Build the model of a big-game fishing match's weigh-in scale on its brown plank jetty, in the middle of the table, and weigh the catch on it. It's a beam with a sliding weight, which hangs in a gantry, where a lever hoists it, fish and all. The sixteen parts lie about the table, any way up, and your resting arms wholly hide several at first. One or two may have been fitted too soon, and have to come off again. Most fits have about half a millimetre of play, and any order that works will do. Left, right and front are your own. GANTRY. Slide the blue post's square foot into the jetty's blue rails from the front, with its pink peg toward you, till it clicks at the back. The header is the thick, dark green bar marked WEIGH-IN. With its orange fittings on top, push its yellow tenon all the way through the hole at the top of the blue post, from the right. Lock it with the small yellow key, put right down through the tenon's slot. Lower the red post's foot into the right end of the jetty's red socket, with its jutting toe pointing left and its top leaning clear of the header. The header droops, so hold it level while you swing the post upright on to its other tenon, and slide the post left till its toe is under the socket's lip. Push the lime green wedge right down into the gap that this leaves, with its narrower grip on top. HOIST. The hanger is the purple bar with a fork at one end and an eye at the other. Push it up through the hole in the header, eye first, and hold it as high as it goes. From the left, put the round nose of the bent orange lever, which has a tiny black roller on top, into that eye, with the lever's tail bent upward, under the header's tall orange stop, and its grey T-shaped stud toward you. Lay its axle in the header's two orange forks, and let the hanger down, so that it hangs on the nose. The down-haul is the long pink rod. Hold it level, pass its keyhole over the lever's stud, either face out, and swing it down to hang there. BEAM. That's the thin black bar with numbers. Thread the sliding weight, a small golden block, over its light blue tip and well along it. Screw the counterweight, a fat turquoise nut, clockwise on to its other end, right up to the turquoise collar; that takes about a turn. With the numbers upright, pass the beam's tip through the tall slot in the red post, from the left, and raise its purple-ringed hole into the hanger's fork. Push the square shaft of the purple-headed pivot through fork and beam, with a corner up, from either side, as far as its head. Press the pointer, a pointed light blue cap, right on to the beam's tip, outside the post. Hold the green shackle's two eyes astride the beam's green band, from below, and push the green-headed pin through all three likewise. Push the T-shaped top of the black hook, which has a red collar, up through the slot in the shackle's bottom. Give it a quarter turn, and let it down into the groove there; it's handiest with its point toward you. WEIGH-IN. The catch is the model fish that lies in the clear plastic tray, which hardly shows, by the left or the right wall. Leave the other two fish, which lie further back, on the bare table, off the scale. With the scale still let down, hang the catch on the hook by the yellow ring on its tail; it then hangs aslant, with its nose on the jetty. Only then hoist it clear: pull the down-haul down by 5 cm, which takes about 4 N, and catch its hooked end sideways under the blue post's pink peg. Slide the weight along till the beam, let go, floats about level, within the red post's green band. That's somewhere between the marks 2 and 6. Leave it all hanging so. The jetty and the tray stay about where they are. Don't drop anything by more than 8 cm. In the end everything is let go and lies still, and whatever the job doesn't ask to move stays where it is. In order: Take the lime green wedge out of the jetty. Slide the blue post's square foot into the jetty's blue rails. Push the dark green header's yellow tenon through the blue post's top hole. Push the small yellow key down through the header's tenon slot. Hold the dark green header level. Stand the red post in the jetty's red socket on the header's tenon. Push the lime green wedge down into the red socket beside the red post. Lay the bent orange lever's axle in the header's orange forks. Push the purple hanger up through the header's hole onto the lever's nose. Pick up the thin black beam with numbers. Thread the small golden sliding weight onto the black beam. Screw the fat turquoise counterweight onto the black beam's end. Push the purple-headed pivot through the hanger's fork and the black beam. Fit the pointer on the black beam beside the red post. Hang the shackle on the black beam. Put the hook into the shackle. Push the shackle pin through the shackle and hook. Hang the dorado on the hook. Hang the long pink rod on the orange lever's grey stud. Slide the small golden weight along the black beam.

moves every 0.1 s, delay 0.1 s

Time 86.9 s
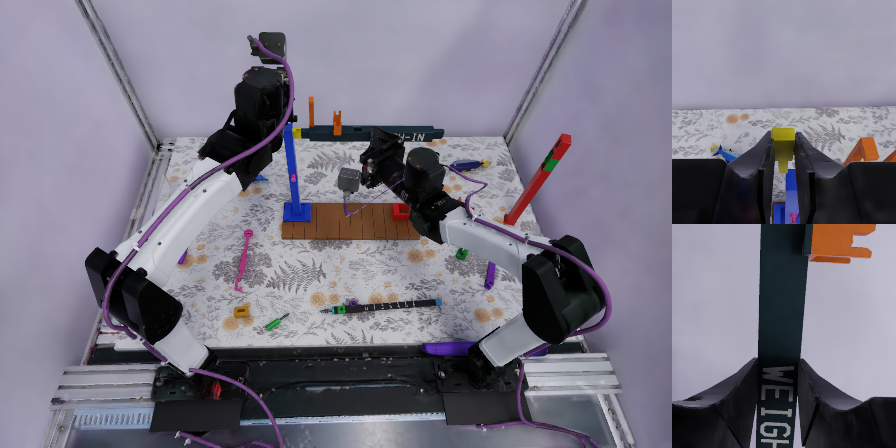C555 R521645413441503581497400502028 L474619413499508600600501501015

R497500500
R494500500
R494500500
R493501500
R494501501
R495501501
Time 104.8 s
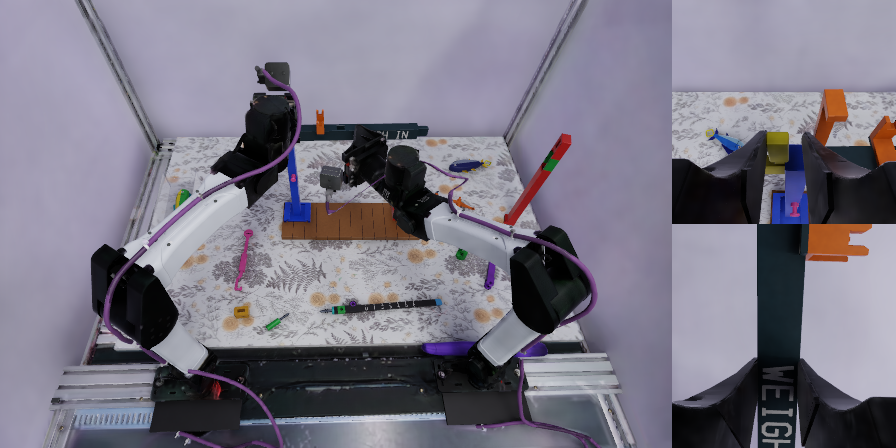C555 R512644413441503581497400502028 L474633414497512599600501503027

L499498485
L499498480
L497498481
L495500479
L493503481
L494507481498499501500
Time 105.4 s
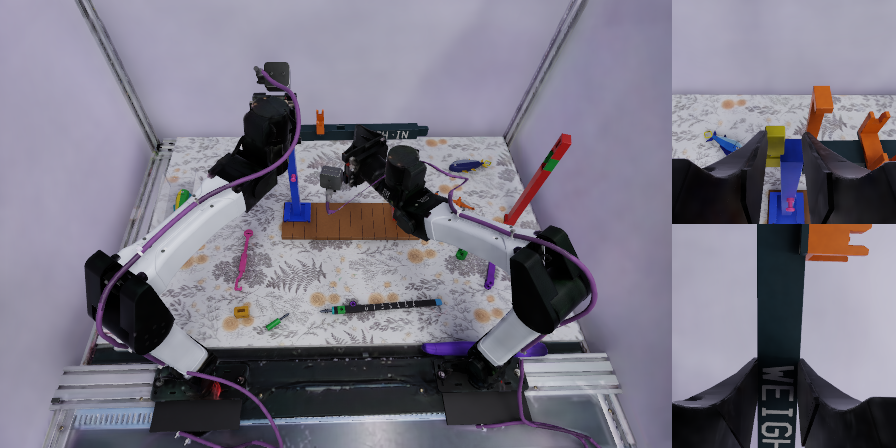C555 R512644413441503580497400502028 L475630410497509600600499503027

L495508482497499502500
L495508482497499502500
L494508482497499502500
L494509483497499502500
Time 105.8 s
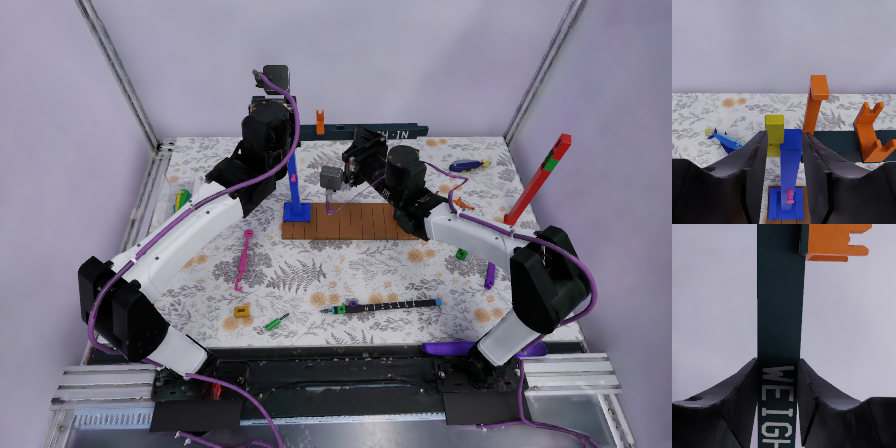C555 R512644413441503580497400502028 L475629407498509600600499502027

L493510486497498502500
L494510490497498502500
L494511492496498502500
L494512492496499502500
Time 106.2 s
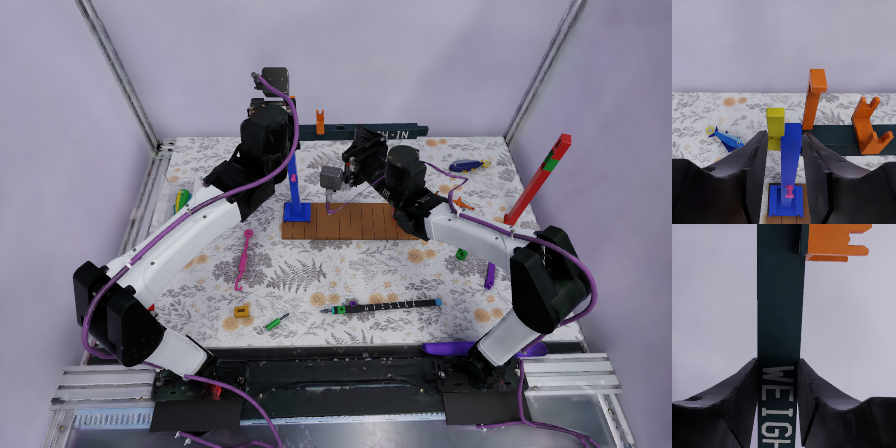C555 R512644413441503580497400502028 L475629405497509600600499503027

L494512492496499502500
L495510493497499501500
L497505495
L499501498
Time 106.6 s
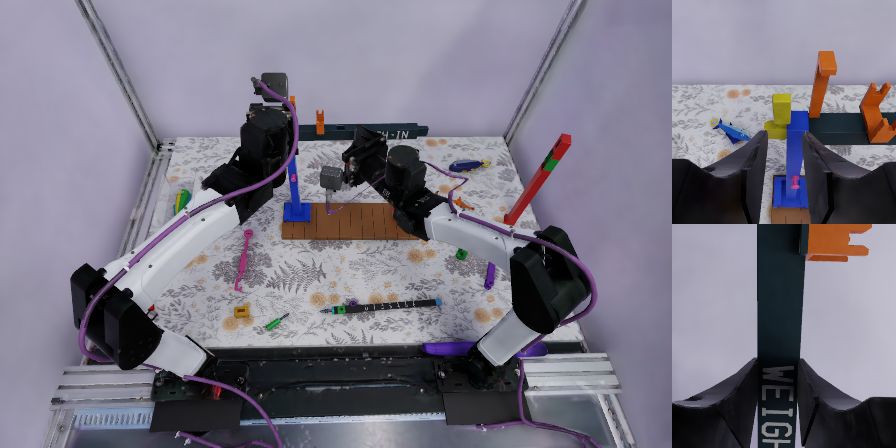C555 R512644413441503580497400502028 L474631404496512599600501504027

hold
hold
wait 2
R500500500500500500526
R500501500500500500526
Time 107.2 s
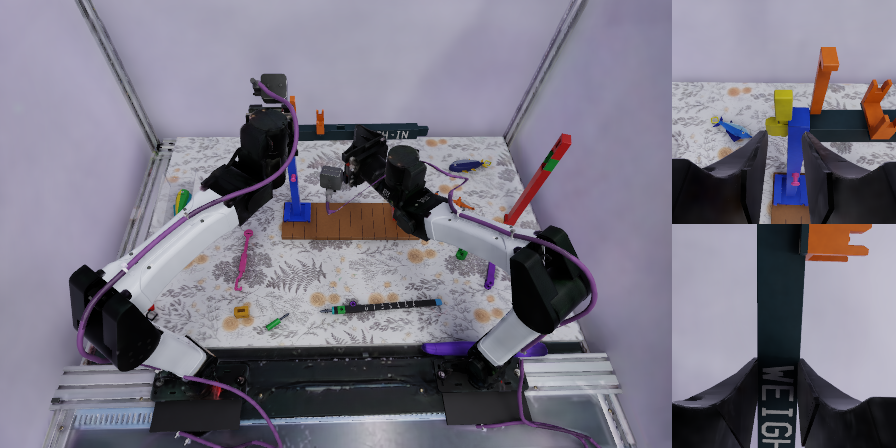C555 R512644413441503580497400502028 L474632403496512599600500504027

R500500500500500500524
R508496503501505501500
R514492505502507501500
R514492505502508501500
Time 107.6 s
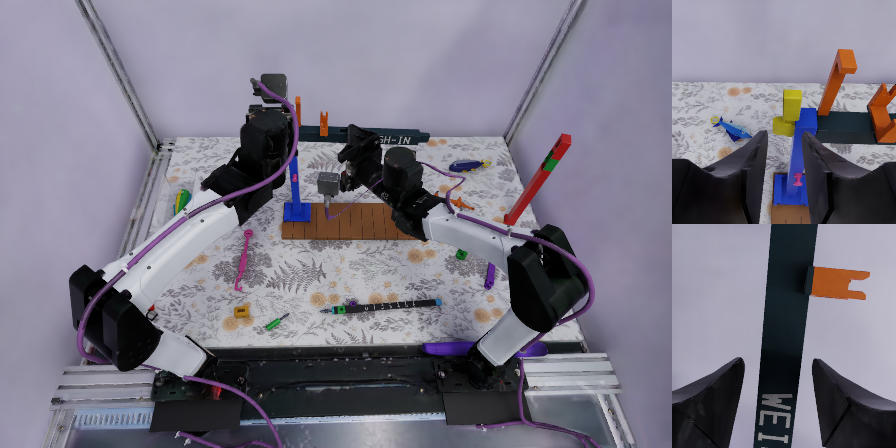C555 R508646412435505576496400504053 L474632403496512599600500504027

R513492504502507501500
R512492504502506501500
R509492503502504501500
R506493501502503501500
